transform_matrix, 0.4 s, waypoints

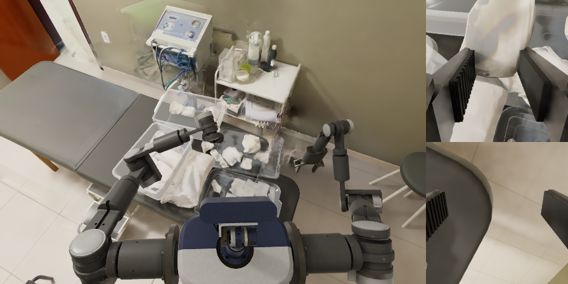R 453 -412 117, -4 2 -100, -2 -100 -2, 75. L 588 44 245, 57 -1 -82, -13 -99 -8, 32. Camera -134 47 1276, 56 0 -83, -3 -100 -2
right matrix: 0.999 -0.017 -0.037 0.453 -0.017 -1.000 0.016 -0.412 -0.037 -0.015 -0.999 0.117; gripper: 0.075
left matrix: 0.813 -0.133 0.567 0.588 -0.156 -0.988 -0.007 0.044 0.561 -0.083 -0.824 0.245; gripper: 0.032

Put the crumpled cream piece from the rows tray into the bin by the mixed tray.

right matrix: 0.999 -0.017 -0.037 0.452 -0.016 -1.000 0.016 -0.412 -0.038 -0.015 -0.999 0.116
left matrix: 0.809 -0.130 0.573 0.602 -0.156 -0.988 -0.004 0.050 0.567 -0.086 -0.819 0.250; gripper: 0.000
